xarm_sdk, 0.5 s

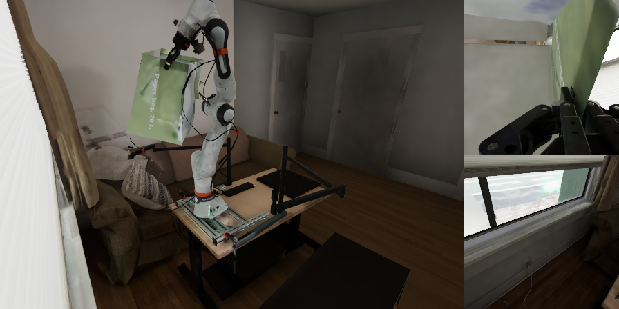R 151 -31 1183, 40 -48 -78, 62 77 -16, 6. Camera 614 1090 1161, -57 -75 -35, -79 61 0
arm.set_servo_cartesian([151.3, -31.5, 1182.7, -168.5, 37.0, 148.4])
arm.set_gripper_position(61)

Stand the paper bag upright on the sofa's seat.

arm.set_servo_cartesian([156.2, -111.1, 1190.5, -168.3, 36.4, 131.6])
arm.set_gripper_position(3)
